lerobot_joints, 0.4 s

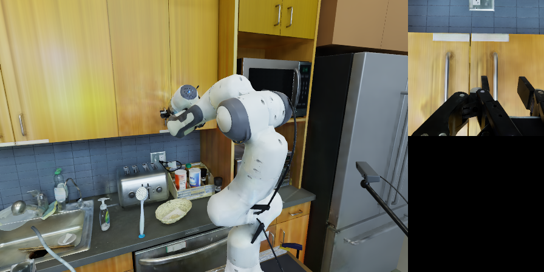R joints -10 -26 14 -135 -19 175 25, 605 69 723, 91 -3 -42, 4 100 0, 41. Camera -545 410 899, 88 -42 -23, -43 -90 0
{"j1.pos": -9.7, "j2.pos": -26.1, "j3.pos": 13.7, "j4.pos": -135.4, "j5.pos": -18.5, "j6.pos": 174.5, "j7.pos": 24.6, "grip.pos": 47}

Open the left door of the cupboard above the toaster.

{"j1.pos": -16.6, "j2.pos": -13.7, "j3.pos": 19.5, "j4.pos": -124.4, "j5.pos": -22.9, "j6.pos": 176.3, "j7.pos": 27.7, "grip.pos": 39}
